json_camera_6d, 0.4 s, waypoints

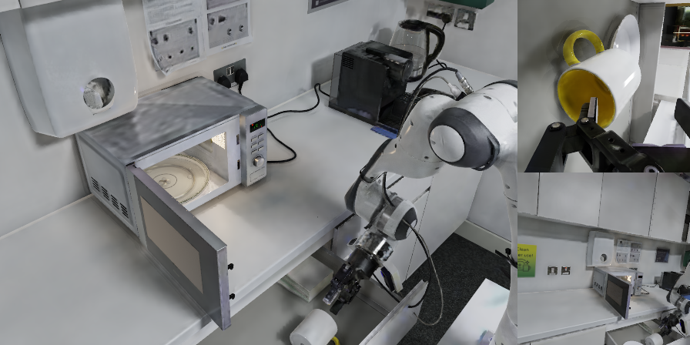R 180 341 1191, -63 74 -24, -33 -53 -78, 78. Camera 879, 0 -81 -58
{"arm": {"position": [0.180, 0.341, 1.191], "rotation": [0.702, 0.411, -0.582, -0.333, -0.533, -0.778], "gripper": 0.078}}

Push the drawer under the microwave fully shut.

{"arm": {"position": [0.240, 0.276, 1.183], "rotation": [0.700, 0.413, -0.582, -0.331, -0.534, -0.778], "gripper": 0.073}}
